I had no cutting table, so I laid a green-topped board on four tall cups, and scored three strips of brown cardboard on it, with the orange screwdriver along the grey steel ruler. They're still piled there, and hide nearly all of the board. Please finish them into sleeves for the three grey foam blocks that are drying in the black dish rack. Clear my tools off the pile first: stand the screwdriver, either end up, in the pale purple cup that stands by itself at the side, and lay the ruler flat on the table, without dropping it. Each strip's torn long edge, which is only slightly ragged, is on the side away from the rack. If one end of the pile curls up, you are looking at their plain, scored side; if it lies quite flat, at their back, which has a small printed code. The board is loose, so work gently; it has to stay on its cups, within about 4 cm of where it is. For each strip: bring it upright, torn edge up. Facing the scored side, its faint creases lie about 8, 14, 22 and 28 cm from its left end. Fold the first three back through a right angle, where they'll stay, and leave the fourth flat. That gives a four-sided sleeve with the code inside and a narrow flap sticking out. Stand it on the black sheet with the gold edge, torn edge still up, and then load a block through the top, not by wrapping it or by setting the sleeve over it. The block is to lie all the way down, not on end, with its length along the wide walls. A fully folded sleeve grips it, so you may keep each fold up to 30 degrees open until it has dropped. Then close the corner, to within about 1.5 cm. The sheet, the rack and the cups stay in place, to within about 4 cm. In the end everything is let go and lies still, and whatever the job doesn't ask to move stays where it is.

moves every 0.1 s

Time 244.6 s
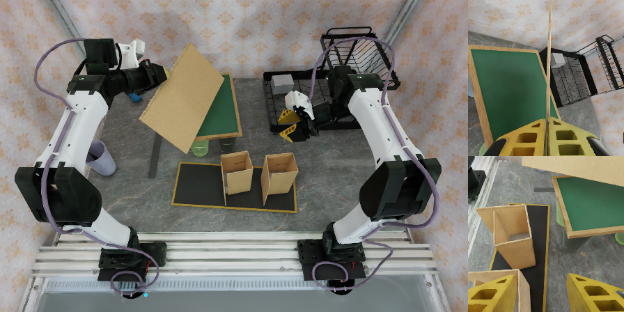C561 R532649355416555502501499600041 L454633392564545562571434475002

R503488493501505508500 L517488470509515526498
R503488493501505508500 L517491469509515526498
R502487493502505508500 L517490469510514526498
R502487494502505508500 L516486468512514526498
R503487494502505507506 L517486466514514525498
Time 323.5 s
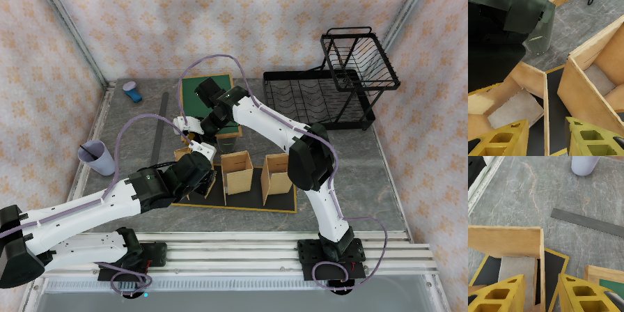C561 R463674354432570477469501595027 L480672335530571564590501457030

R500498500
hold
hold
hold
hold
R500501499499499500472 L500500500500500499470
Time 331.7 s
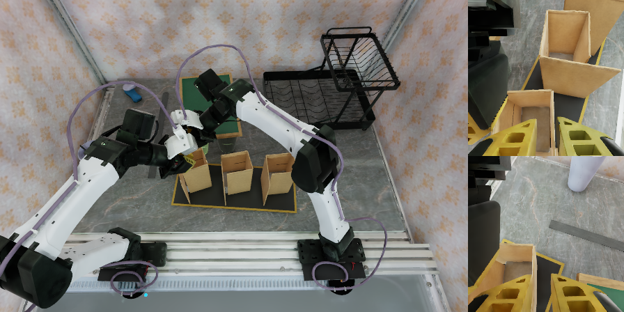C561 R463662352430568479468496595016 L472661337569568524532501405017

R517486500496500495500 L478487493496499503507
R528493504495500494505 L465492491495499503507
R527502505495500494505 L468499490495500503500
R535504505495500494509 L466500488495501503510
R537500505496499496506 L468499484495504502510
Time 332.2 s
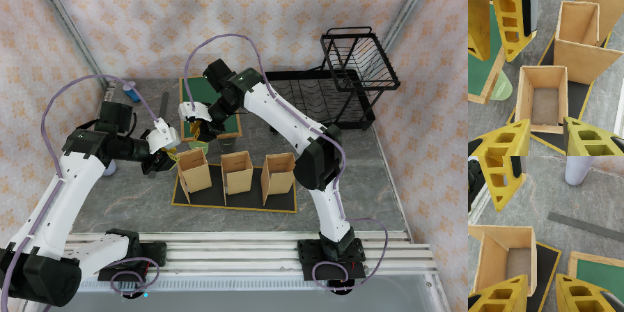C561 R471659356432570480469497595025 L459657338566570527536502407030

R540497506496499497500 L465499484495504501506
R534495502496499498500 L475501485495505500500
R530491498497498499507 L491505484494506499500
R526491493497497499507 L501505485494506499500
R525491493496497499500 L504503488495504498500
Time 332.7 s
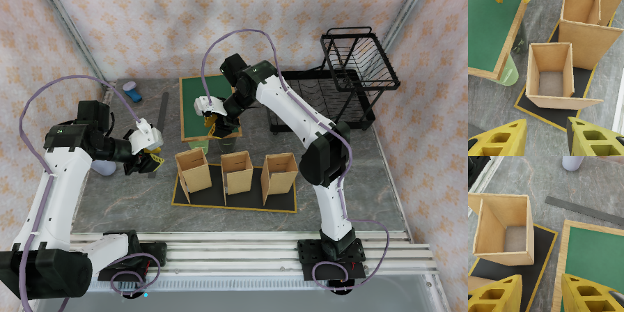C561 R481660361433572480469497595033 L451656337565571526535503406033

R524492494496498499500 L503503491495503498500
R521492494496499499500 L503502492495502498500
R517491493496499499500 L503503492495501498500
R516490492496499500500 L502502494495500499500
R516490493496499500500 L501502496497500499500
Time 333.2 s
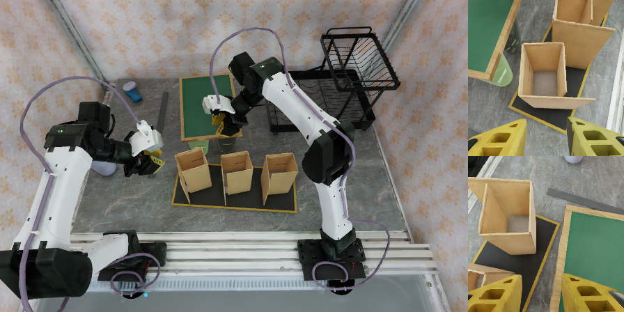C561 R486660362434572479468498595033 L451656335566571523533500406033

R515489494497499500500 L501501498
R514489493497499500500
R511488492497500500500
R508488492497500501500
R507488492497500501500
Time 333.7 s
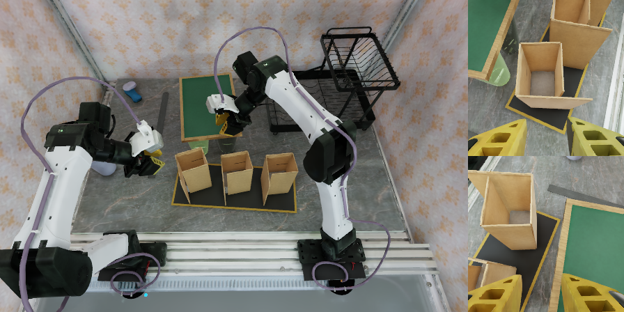C561 R489660362435573479468498595033 L451656335567571522533499406033

R507488492497500501500
R507489492496500501500
R506489492496500501500
R505490493497500501500
R503491495
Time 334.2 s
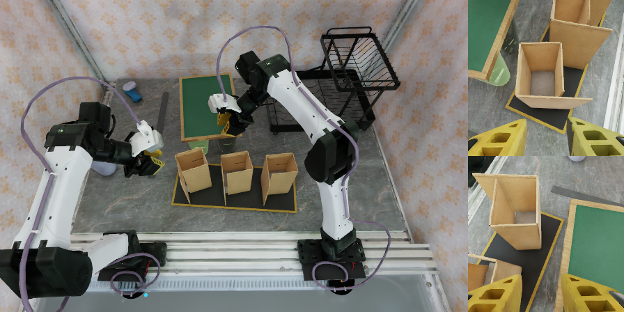C561 R490659361434572477468501595033 L451656335567571522533499406033

R501493497
R500496499
hold
hold
hold
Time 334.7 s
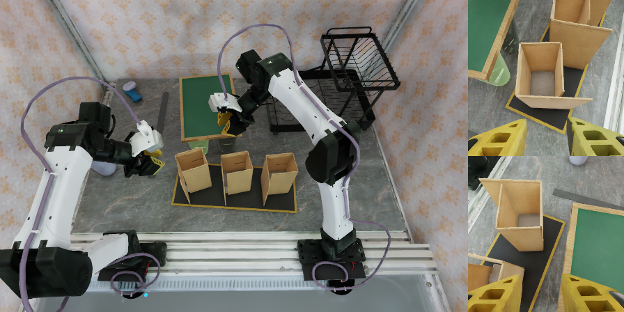C561 R491657360434571477467501595033 L451656335567571522533499406033

hold
hold
hold
hold
hold
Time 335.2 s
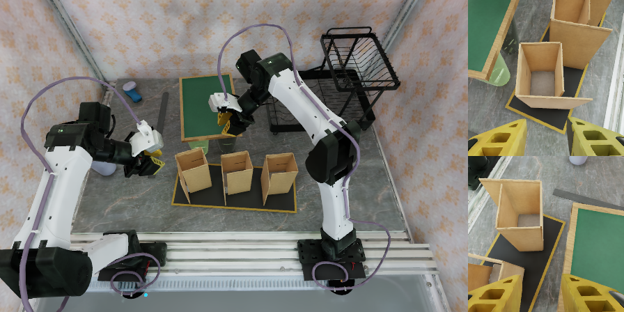C561 R491657360434571477467501595033 L451656335567571522533499406033

hold
hold
hold
hold
hold
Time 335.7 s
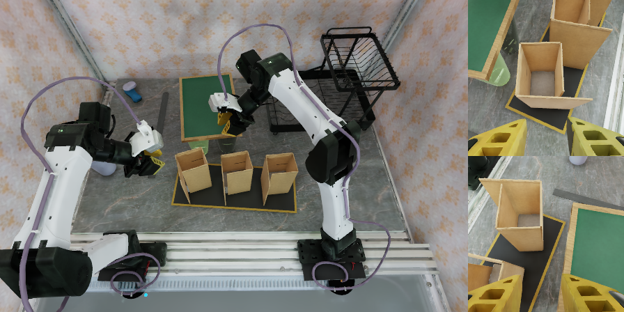C561 R491657360434571477467501595033 L451656335567571522533499406033

done
